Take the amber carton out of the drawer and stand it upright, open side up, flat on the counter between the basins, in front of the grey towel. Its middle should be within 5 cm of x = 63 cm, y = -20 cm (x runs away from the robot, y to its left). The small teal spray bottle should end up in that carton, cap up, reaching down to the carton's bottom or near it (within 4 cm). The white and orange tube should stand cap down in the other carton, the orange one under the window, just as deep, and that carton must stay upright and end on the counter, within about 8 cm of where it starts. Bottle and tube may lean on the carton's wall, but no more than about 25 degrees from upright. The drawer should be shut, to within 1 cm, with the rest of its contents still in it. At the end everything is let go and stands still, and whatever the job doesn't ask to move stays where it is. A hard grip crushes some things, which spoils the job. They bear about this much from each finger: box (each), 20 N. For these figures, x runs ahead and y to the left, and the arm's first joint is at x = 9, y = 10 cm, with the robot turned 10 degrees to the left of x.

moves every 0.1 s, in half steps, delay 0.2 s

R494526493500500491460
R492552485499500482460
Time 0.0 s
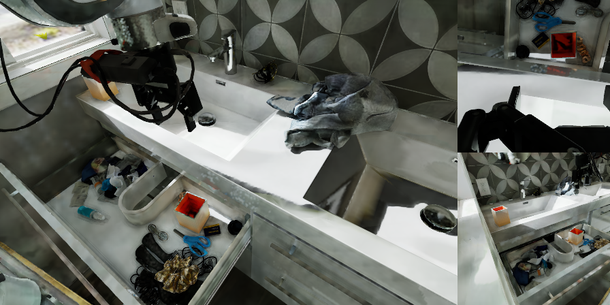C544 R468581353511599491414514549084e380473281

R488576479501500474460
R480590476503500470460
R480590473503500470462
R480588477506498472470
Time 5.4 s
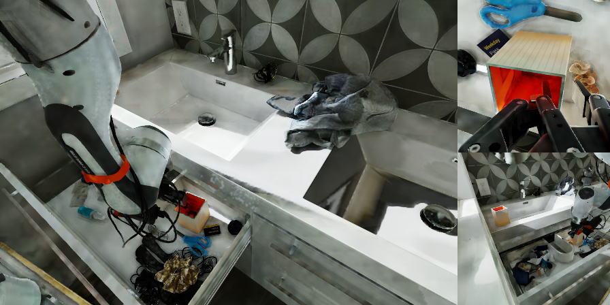C544 R456658357536592513414527543026e425497314

hold
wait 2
R498500499500500500481
R498500499500500500481
R498500499500500500483
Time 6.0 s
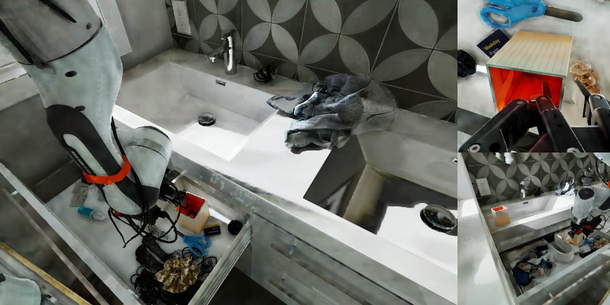C544 R456659357536592513414527543024e425497314

R498500499500500500492
hold
hold
hold
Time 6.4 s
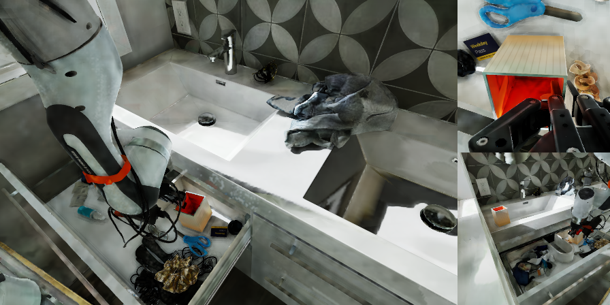C544 R456659357536592513414527543007e425497314

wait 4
R494478493
R491458487
R485424480
R482392476502502501500
R480366473
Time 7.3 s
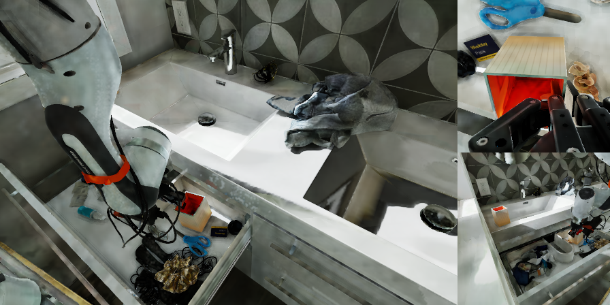C544 R455657356536592513414527543007e422494312

R480350471501502503500
R480358473
R477372478
R477408487
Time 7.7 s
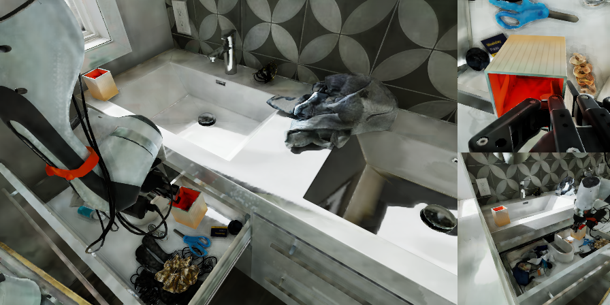C544 R454642353535593512414526545007e413486306

R481440493
R486466498
R489480504
R493484506
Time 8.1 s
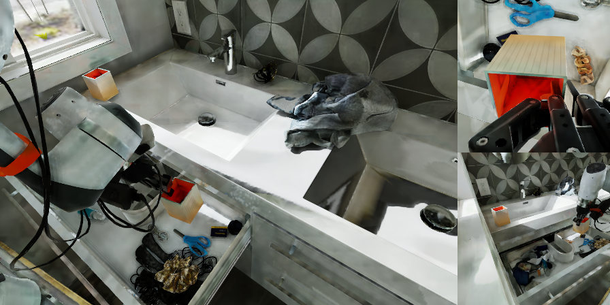C544 R452632350536592512415527545007e403479300

R496486509
R497486507
R497488505
R499492502
